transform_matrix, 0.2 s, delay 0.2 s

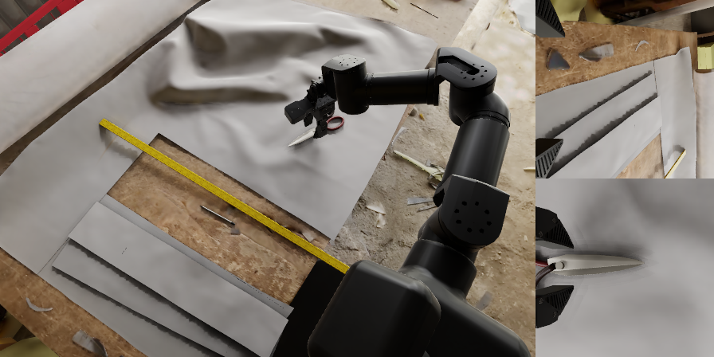R 384 -520 35, 1 0 -100, 90 -43 1, 45. L 370 335 127, 78 -23 -59, -26 -97 3, 108. Camera 190 51 1034, 21 -31 -93, -84 -55 0
right matrix: 0.428 0.904 0.012 0.384 0.904 -0.428 0.000 -0.520 0.005 0.011 -1.000 0.035; gripper: 0.045
left matrix: 0.575 -0.258 0.777 0.370 -0.128 -0.966 -0.226 0.335 0.808 0.030 -0.588 0.127; gripper: 0.108

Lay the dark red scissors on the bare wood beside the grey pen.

right matrix: 0.421 0.907 0.009 0.383 0.907 -0.421 0.001 -0.520 0.004 0.008 -1.000 0.019; gripper: 0.001
